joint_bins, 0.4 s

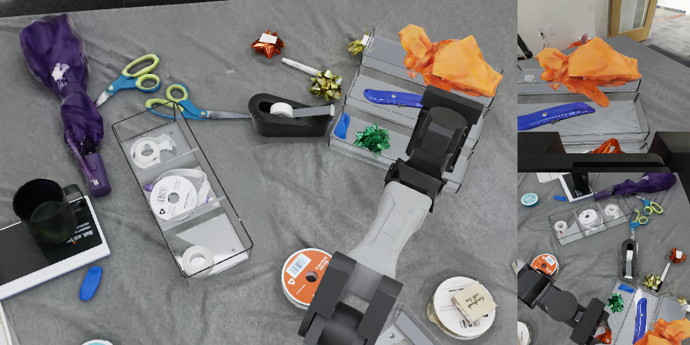R joints -35 161 139 -4 -3 -2, 594 -404 72, 76 -47 -44, -52 -85 1, 33. Camera -27 -23 1091, 50 -5 -86, -10 -100 0

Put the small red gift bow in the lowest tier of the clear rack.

128 133 128 131 128 129 111
